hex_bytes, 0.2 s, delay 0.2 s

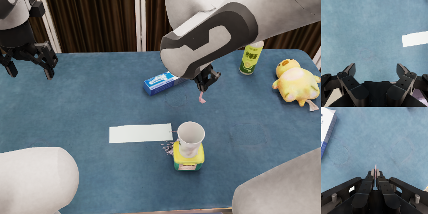R 141 561 567, 28 96 8, 77 -18 -61, 3. L -308 464 497, 0 100 -1, 100 0 -8, 85. Camera 747, 2 76 65, 100 -3 0

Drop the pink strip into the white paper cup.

7748A17097C990B971FF5800800800800800800000
